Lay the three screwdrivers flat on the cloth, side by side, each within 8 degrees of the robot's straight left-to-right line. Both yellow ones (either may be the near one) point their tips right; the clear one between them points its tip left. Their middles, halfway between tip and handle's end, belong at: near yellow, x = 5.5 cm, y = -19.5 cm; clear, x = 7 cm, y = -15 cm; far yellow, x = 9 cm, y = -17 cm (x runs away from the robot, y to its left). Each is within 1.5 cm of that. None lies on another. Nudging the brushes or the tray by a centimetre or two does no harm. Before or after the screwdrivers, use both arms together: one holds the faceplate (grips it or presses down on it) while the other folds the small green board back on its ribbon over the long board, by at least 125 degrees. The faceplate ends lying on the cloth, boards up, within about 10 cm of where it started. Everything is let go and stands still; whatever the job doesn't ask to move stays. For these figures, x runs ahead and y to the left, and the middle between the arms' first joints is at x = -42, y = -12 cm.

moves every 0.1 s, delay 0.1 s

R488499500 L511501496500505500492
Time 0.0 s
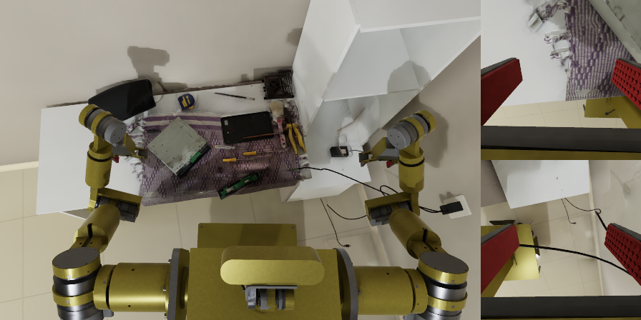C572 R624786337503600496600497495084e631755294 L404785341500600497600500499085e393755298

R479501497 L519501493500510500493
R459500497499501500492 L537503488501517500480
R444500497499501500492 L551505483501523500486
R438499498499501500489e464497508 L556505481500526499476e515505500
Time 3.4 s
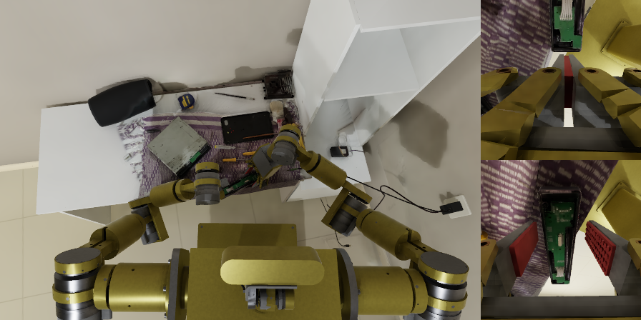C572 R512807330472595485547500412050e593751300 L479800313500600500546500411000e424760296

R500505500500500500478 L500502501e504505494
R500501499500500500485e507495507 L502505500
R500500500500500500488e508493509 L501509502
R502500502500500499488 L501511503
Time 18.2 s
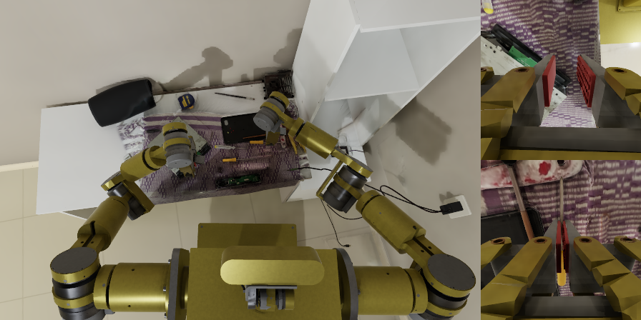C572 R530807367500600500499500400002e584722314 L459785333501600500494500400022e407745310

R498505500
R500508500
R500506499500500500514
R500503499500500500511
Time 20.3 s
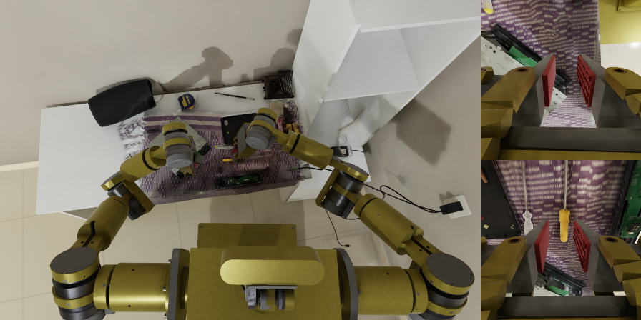C572 R496800351473596499506500400026e582728311 L459785333501600500494500400022e407745310

R498506499
hold
hold
hold
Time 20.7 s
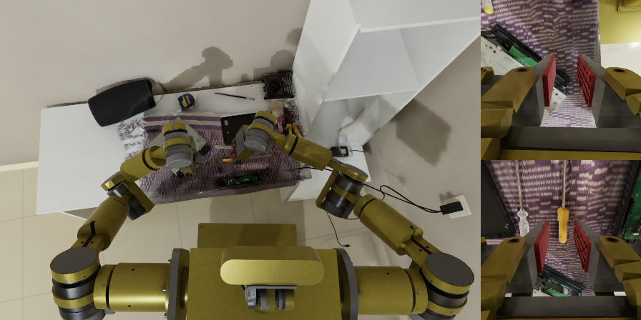C572 R495802350472596499506501400027e582729311 L459785333501600500494500400022e407745310

R501507499
R501513498499501500500
R501516498
R501516499
R501510500500500500483e499509495
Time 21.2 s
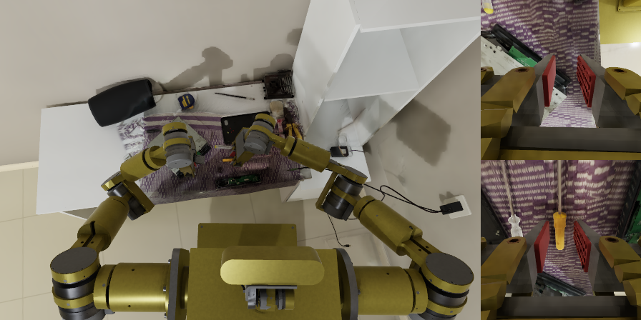C572 R495807349472596498505500400027e582731310 L459785333501600500494500400022e407745310

R500505500500500500483e499506496
R499502500500500500489
R501504500e500505498
hold
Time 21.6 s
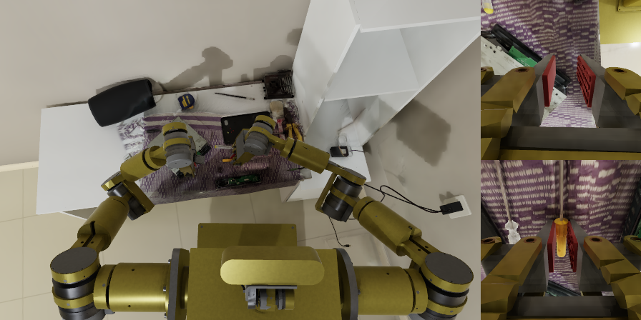C572 R495809350472596499505500400012e582732309 L459785333501600500494500400022e407745310

hold
hold
hold
R501494500
R502488501
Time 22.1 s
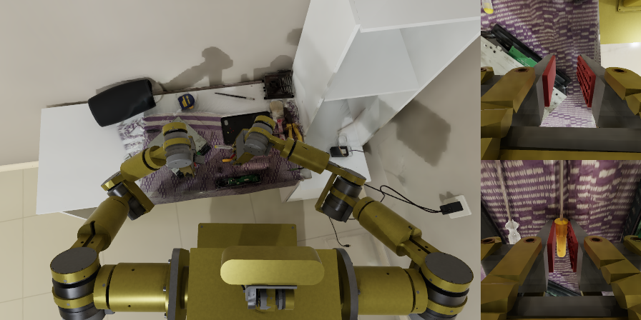C572 R495809349472596499505500400012e583732309 L459785333501600500494500400022e407745310

R516486505
R530486508500501500500
R544493512500502500500e534517502
R553498513501502500500e541521499
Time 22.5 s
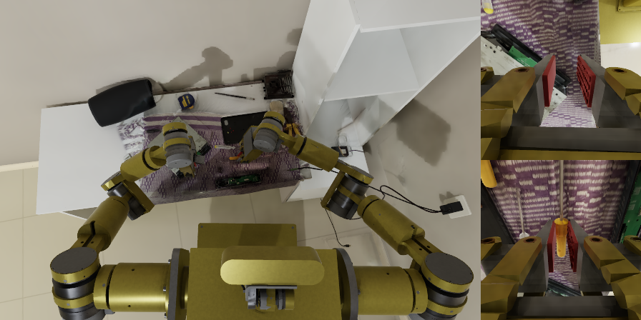C572 R504803351472596499505500400012e590734311 L459785333501600500494500400022e407745310

R551501512
R551503512500502500500
R535506509
R518506505
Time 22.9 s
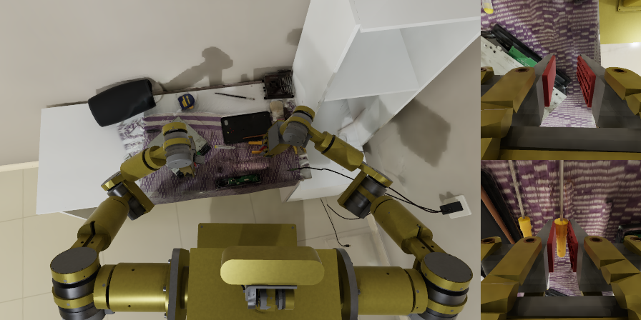C572 R525804357473596500502501400012e605739311 L459785333501600500494500400022e407745310

R508503502
R502501500e499504497
Re497504498
hold
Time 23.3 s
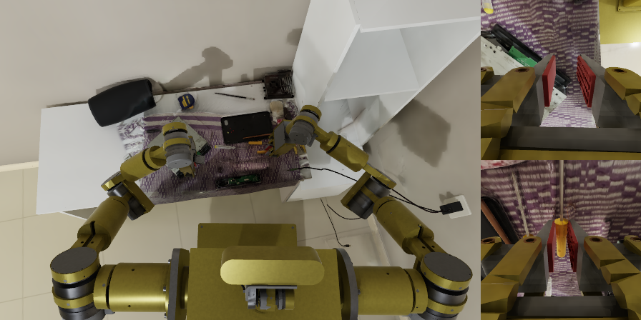C572 R529805357473596500502500400012e608741310 L459785333501600500494500400022e407745310

hold
hold
R498503501
R496506502
R498508501
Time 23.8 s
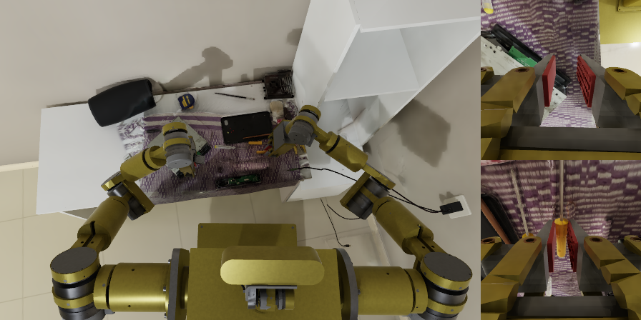C572 R528806357472596500502500400012e608741310 L459785333501600500494500400022e407745310

R500510500
R500507499500500500512
R500503499500500500512
R500500500500500500509
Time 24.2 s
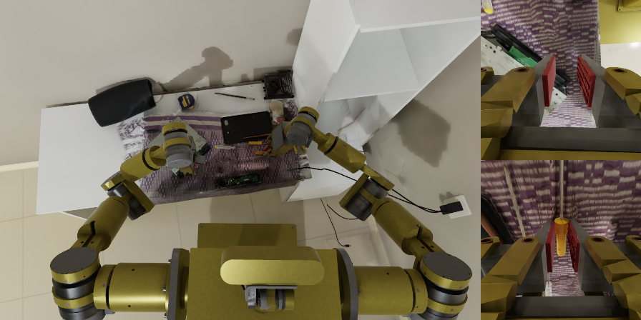C572 R527809357472596500502500400017e607742309 L459785333501600500494500400022e407745310

hold
hold
hold
R502494500 L509503506
R504488500 L518505512
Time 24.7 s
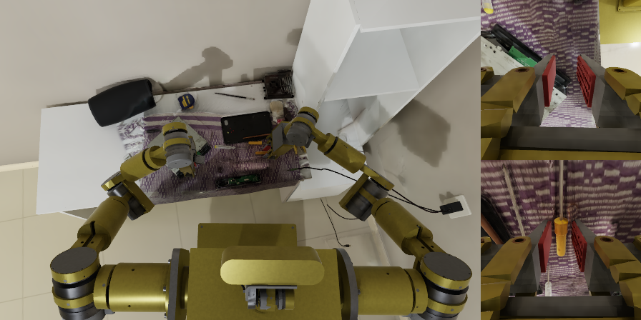C572 R527808357472596500502500400022e607742309 L460786334501600500494500400022e408745310

R511473498500500500517 L533509521502500501500
R517461495500500500517 L545513529
R528459490501500495534 L550514532502501500500
R538463484501500491524 L549513532503500500500e539484505
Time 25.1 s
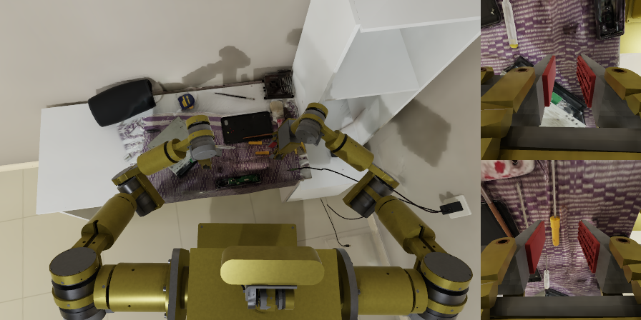C572 R534797354474597499502500400040e611740311 L476790344501600502494502400022e418740313

R543469481501500487529 L549513532
R547475479501500483517e498491505 L550513531502500500500
R536481484501500487516e495496502 L542516527
R521488489500500493509 L534518521501501500500
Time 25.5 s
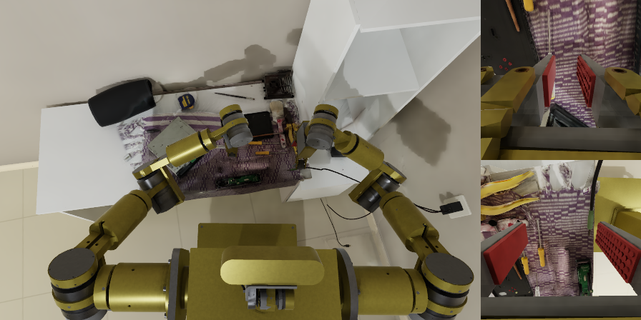C572 R553785345495600499501499400072e613735313 L497797357501600505494505400022e435732314

R511495495500500496505 L519515511
R502498499 L506512504
L501507500
hold
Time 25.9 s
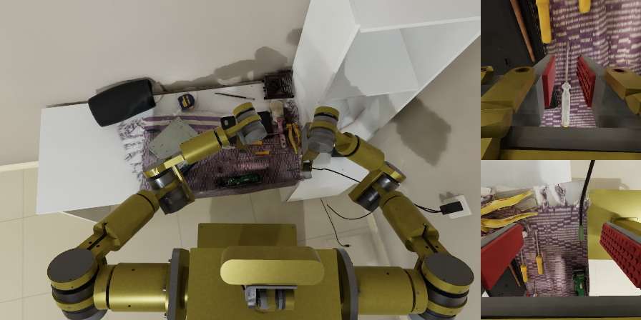C572 R557782344500600500501500400078e613734314 L505802362501600507493507400022e443727314

hold
hold
L501505500501500500492
L502510499501500500492
L501514499500500500494
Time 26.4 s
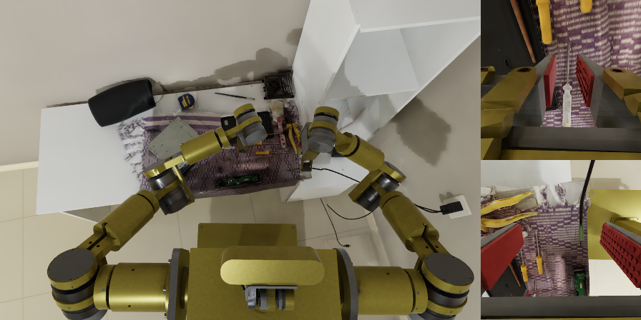C572 R557782344500600500501500400078e613734314 L505803362501600508493508401017e443727313

L499515500
L499510499499500500488
L500505499500500500488
L500502500500500500494
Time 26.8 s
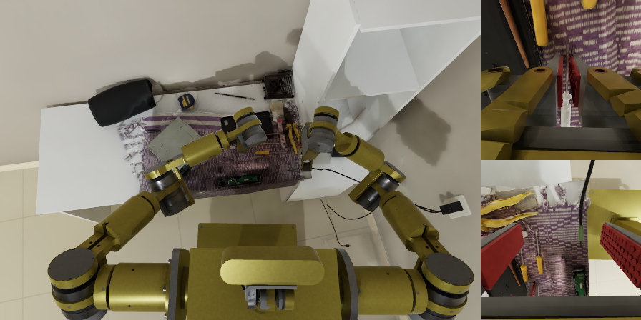C572 R557782344500600500501500400078e613734314 L505808362501600507493508401004e443729313

hold
hold
hold
hold
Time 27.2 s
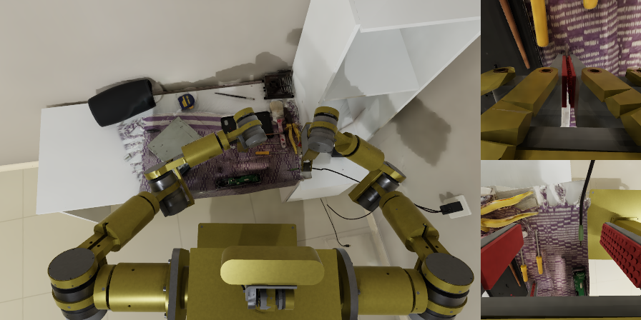C572 R557782344500600500501500400078e613734314 L505808362501600508493508401002e443729313

L500493500500500500507
L500487500
L501484500499489500500
L501482499498478499500
L501488500497466499500
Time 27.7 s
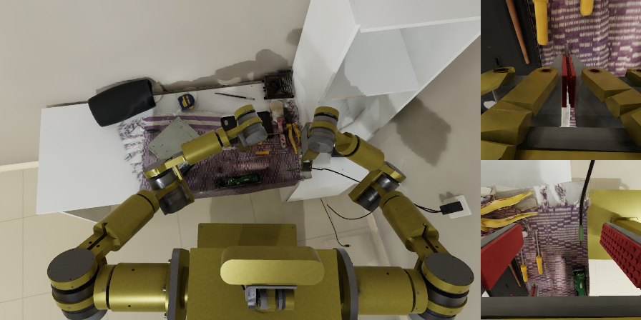C572 R557782344500600500501500400078e613734314 L505804361501600506505506400002e443726314

L503496500495455499500
L501498502495452498500
L500498503497452498500
L502500500497452496500
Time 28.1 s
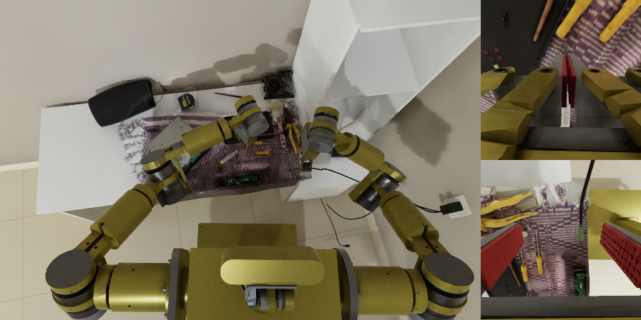C572 R557782344500600500501500400078e613734314 L506801361502600500568499426002e443717317

L503500500497451495500
L502500500497452496500
L503500500498452496500e494525493
L503501500500452497500e497526491
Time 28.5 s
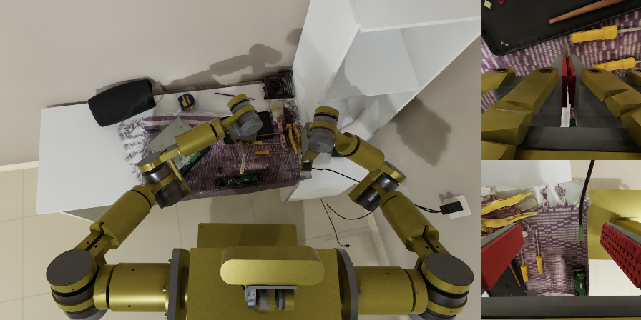C572 R557782344500600500501500400078e613734314 L508801362509600501599491495002e440723316

L504502498500452498500
L504501498500452499500
L503500499500452499500
L504500498500452499500
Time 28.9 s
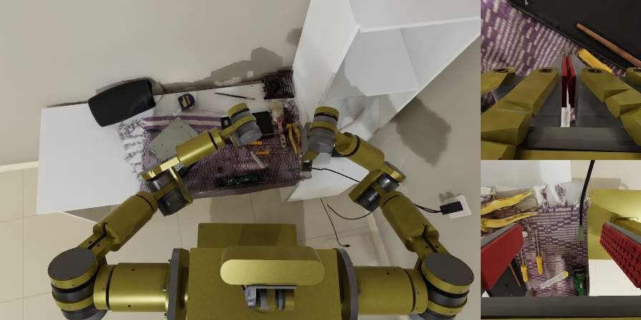C572 R557782344500600500501500400078e613734314 L508801362508599508574488566002e440731313

L504501498501452499500
L502502500501458500500
L501505500501463500500
L500506501501478500500
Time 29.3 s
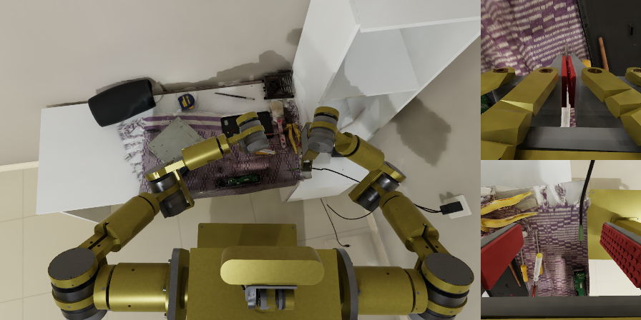C572 R557782344500600500501500400078e613734314 L509803361502599512513487598002e443730312

L500507501501492500500
L500504500500496500500
hold
hold
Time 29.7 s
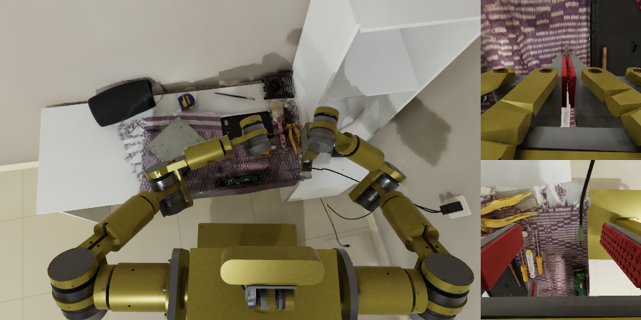C572 R557782344500600500501500400078e613734314 L509805361501599513499487599002e444728313

hold
hold
L501502502500500500490
L503505503
L502507502
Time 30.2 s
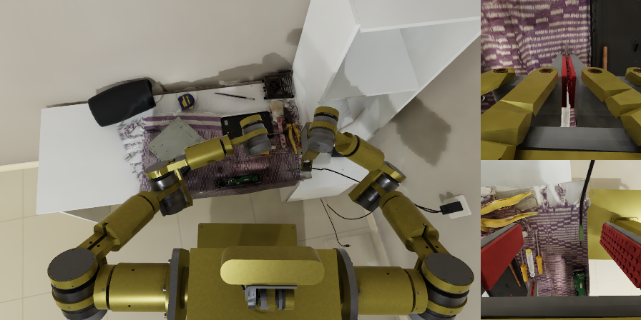C572 R557782344500600500501500400078e613734314 L510806361501599513499487599002e444728313

L500509501
L500506500500500500514
L500503500500500500509
L500501500500500500507
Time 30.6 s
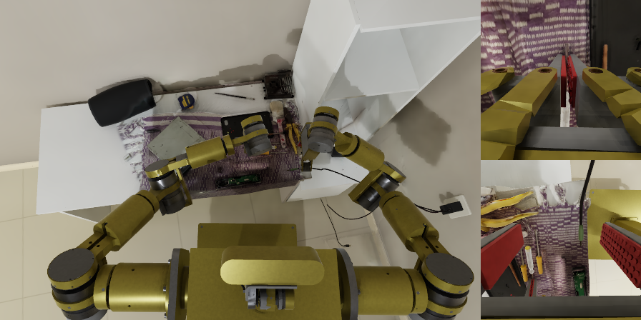C572 R557782344500600500501500400078e613734314 L510808362501599514498486599006e444727313

hold
hold
hold
L500493499
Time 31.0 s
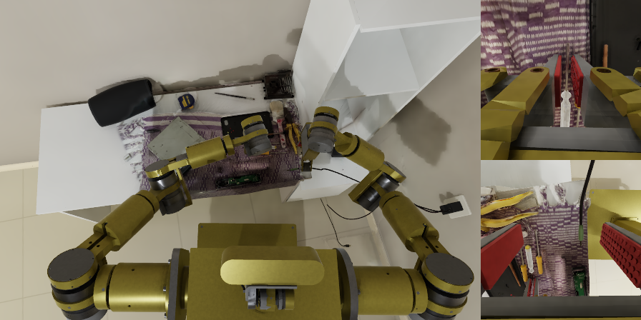C572 R557782344500600500501500400078e613734314 L510808362501599514498486599010e444727313

L499487498
L493473494500503501525
L487462491500506501525
L475462486498511501540e483513501
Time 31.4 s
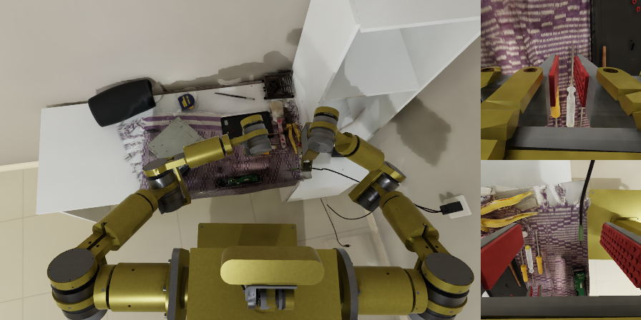C572 R557782344500600500501500400078e613734314 L508798359500599513503487599030e440727315

L464465480495514501531e479519499
L461471475493514499534
L455476474492516500520
L465483481494512500516
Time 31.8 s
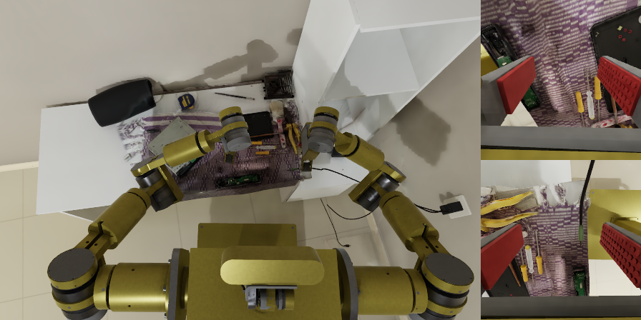C572 R557782344500600500501500400078e613734314 L492785351500600505523495597067e432730316

L477489488496508500508e486505500
L489495495498504500505e495504499
L498499500
hold
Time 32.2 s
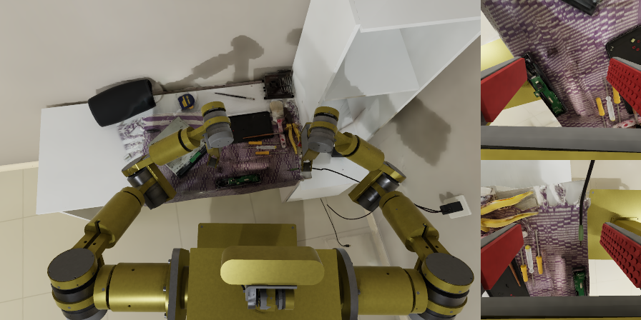C572 R557782344500600500501500400078e613734314 L484781346500600500533500594078e426731317

hold
hold
hold
hold
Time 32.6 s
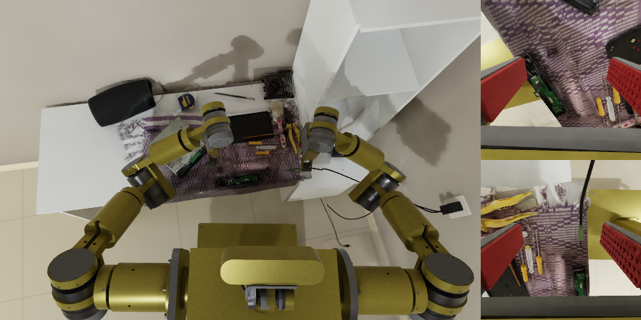C572 R557782344500600500501500400078e613734314 L484781346500600500533500594078e426731317

hold
hold
hold
hold
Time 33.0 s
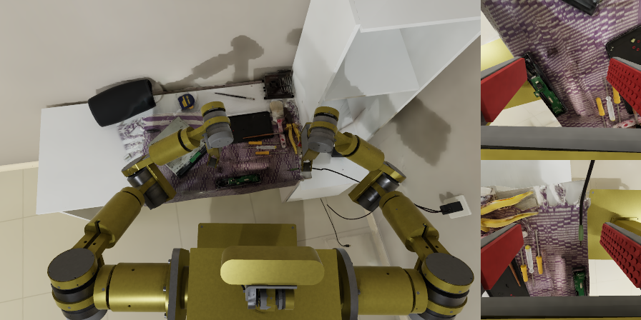C572 R557782344500600500501500400078e613734314 L484781346500600500533500594078e426731317

hold
hold
hold
hold
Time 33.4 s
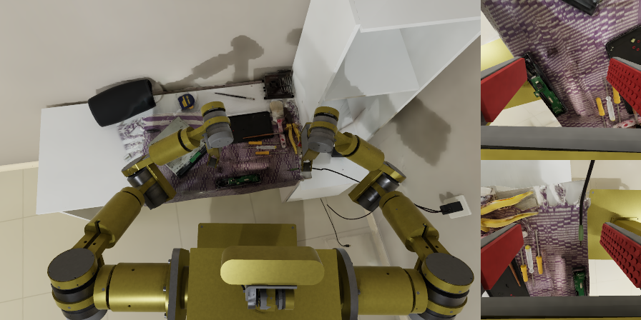C572 R557782344500600500501500400078e613734314 L484781346500600500533500594078e426731317

done
